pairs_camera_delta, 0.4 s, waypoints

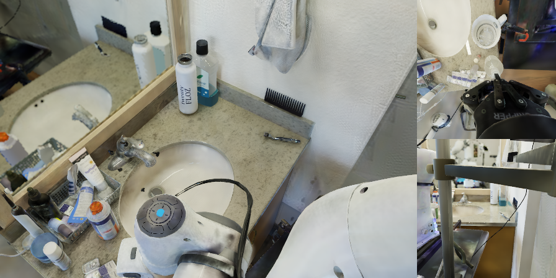R -76 326 722, -2 64 77, 71 55 -44, 0. Camera 942, 0 -64 -77

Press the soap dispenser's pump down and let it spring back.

position x=+14 y=+10 z=+19 rotation rx=+0.0 ry=+1.2 rz=-0.4 grip=-1
